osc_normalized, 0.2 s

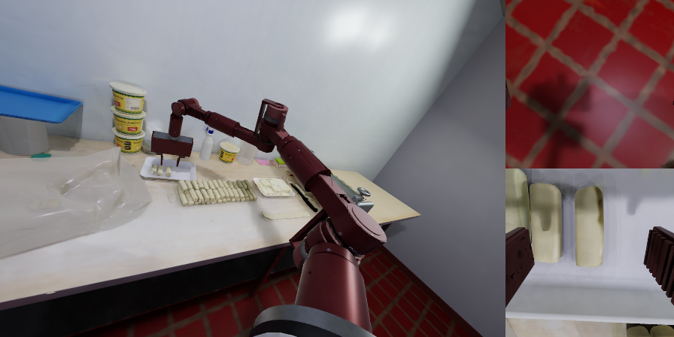R 768 -600 75, 18 -17 -97, -67 -74 0, 62. L 459 420 -392, 49 2 -87, 2 -100 -1, 92. Base. Head -64 40. Camera 199 -44 555, 26 -86 -44, -84 -42 33

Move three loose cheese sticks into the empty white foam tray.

[0.000, 0.000, 0.008, 0.000, 0.000, 0.000, -0.35, 0.000, 0.000, 0.000, 0.000, 0.000, 0.000, -0.98, 0.000, 0.000, 0.000, 0.000, 0.000]
